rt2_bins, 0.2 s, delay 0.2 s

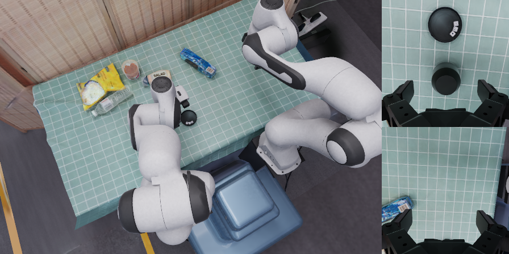R 322 -256 309, -2 0 -100, -100 2 2, 85. L 305 141 166, -1 -1 -100, -100 -2 1, 85. Camera -103 253 1368, 26 -14 -96, -47 -88 0

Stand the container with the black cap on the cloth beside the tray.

0 128 128 128 128 128 128 0 128 128 128 128 128 128 0
